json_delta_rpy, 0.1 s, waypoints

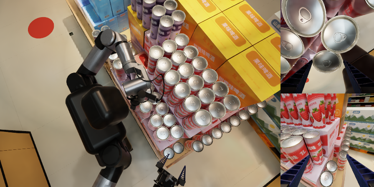R 245 -401 226, 88 40 -24, 42 -91 0, 103. L 226 18 223, 0 0 -100, -72 -70 0, 90. Camera 132 -195 1145, 14 25 -96, 87 -50 0

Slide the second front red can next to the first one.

{"left": {"position": {"x": -1.6, "y": 1.5, "z": -8.9}, "rotation": {"roll": -0.7, "pitch": 0.4, "yaw": -0.4}, "grip": 0.88}}
